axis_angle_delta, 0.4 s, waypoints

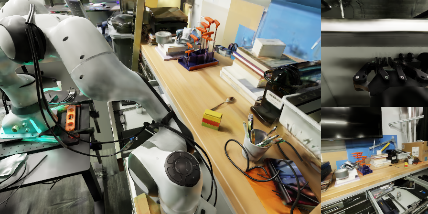R 459 -552 211, 0 1 -100, -4 100 1, 41. Camera 363 -742 859, 20 75 -63, 97 -25 0

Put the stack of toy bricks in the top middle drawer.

position: 0.3 0.6 14.2; rotation: 0.31 0.57 -0.76 0.6; gripper: 4.5
